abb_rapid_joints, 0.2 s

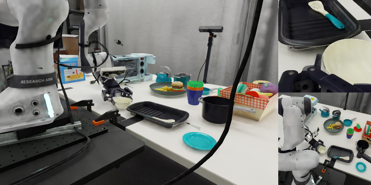R joints 29 43 1 -126 -48 102 -7, 333 -9 29, -18 -93 -33, -98 19 1, 88. Camera -133 -615 296, 66 70 -28, 73 -68 0
MoveAbsJ [28.6,43.3,1.3,-125.9,-47.7,102.2,-6.7], vmax, fine, tool0;
g_MoveTo 87.8;

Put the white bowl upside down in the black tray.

MoveAbsJ [28.7,42.0,0.9,-127.7,-48.9,103.5,-6.3], vmax, fine, tool0;
g_MoveTo 88.4;
